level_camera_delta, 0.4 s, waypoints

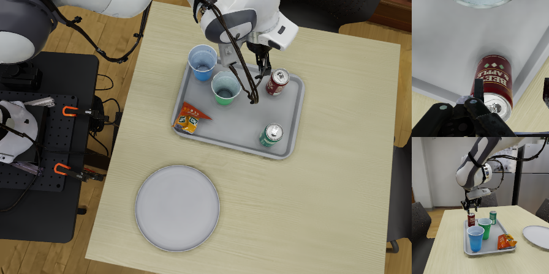R 168 826 387, 20 98 -10, -15 13 98, 54. Camera 985, 1 98 20, 100 -1 0

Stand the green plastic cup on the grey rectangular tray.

R403479496471538521496
